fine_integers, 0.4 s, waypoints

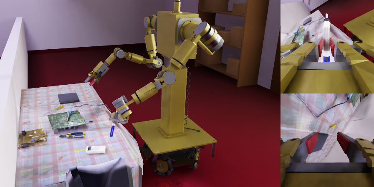R 556 -426 181, 72 -2 -69, 64 41 65, 51. L 501 180 106, -4 -87 -50, -90 24 -35, 18. Base. Camera 921 1822 907, -32 -88 -34, -94 34 0
55550,-42595,18092,13091,20131,5280,5071,50096,18017,10638,12166,-19699,11095,1805,0,0,0

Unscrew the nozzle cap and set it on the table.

55603,-42694,18023,13095,20094,5341,5130,50164,18205,12838,11933,-17095,13310,0,-1,0,5
